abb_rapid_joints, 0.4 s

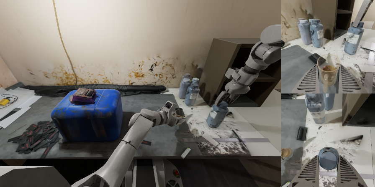R joints 39 -56 -144 -68 111 -62 7, 316 -478 187, 23 1 -97, 5 -100 0, 62. L joints 77 -9 30 -94 17 41 -28, 311 -230 83, 54 -69 -48, -78 -62 1, 65. Base. Camera -235 24 615, 84 0 -54, 0 -100 0
T_ROB_R: MoveAbsJ [39.4,-55.8,-143.8,-67.7,110.7,-62.3,6.6], vmax, fine, tool0;
T_ROB_R: g_MoveTo 61.5;
T_ROB_L: MoveAbsJ [77.0,-8.7,29.8,-94.2,17.2,40.9,-28.4], vmax, fine, tool0;
T_ROB_L: g_MoveTo 65.0;
Set_base [0.0,0.0,0.0];

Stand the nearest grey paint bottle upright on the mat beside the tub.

T_ROB_R: MoveAbsJ [39.4,-55.9,-143.7,-67.7,110.7,-62.3,6.5], vmax, fine, tool0;
T_ROB_R: g_MoveTo 54.4;
T_ROB_L: MoveAbsJ [72.0,-9.7,27.2,-87.4,12.2,39.6,-20.7], vmax, fine, tool0;
T_ROB_L: g_MoveTo 59.2;
Set_base [-0.3,0.1,0.0];
